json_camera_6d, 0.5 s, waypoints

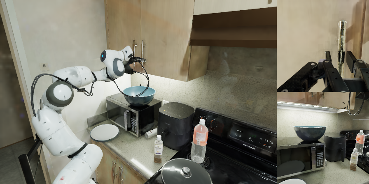R 31 -243 1160, 71 -8 70, -69 -23 68, 32. Camera 858, 0 -94 -33
{"arm": {"position": [0.031, -0.243, 1.160], "rotation": [-0.107, 0.969, 0.221, -0.693, -0.232, 0.683], "gripper": 0.032}}

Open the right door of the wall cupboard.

{"arm": {"position": [0.024, -0.245, 1.152], "rotation": [-0.099, 0.968, 0.230, -0.707, -0.231, 0.668], "gripper": 0.000}}
